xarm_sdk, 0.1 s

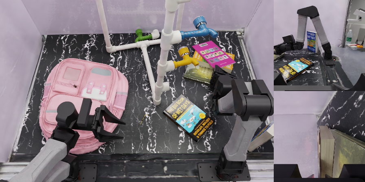R 467 -340 65, 90 -37 -23, -21 9 -97, 23. L 119 95 172, -11 -99 -1, -99 11 2, 52. Camera -175 17 953, 51 2 -86, 0 -100 -3
right.set_servo_cartesian([466.8, -339.8, 65.3, -103.1, 0.1, -112.1])
right.set_gripper_position(266)
left.set_servo_cartesian([119.2, 94.7, 171.7, 106.5, -88.9, -22.8])
left.set_gripper_position(597)

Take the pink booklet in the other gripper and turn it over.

right.set_servo_cartesian([478.2, -343.7, 66.4, -103.1, -0.4, -112.0])
right.set_gripper_position(275)
left.set_gripper_position(599)
